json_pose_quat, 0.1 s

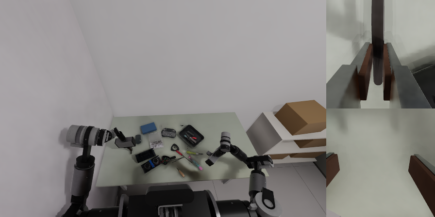R 363 -366 77, 16 2 -99, 63 -77 8, 59. L 502 272 40, 0 -17 -99, -3 -99 17, 8. Camera -40 27 1152, 67 -4 -74, -5 -100 0
{"right": {"position": [0.363, -0.366, 0.077], "rotation": [0.016, 0.939, 0.335, 0.079], "gripper": 0.059}, "left": {"position": [0.502, 0.272, 0.040], "rotation": [0.085, 0.996, -0.014, -0.001], "gripper": 0.008}}

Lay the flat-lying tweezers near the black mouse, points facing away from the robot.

{"right": {"position": [0.343, -0.308, 0.077], "rotation": [-0.004, 0.940, 0.334, 0.063], "gripper": 0.049}, "left": {"position": [0.502, 0.271, 0.022], "rotation": [0.086, 0.996, 0.005, 0.000], "gripper": 0.000}}
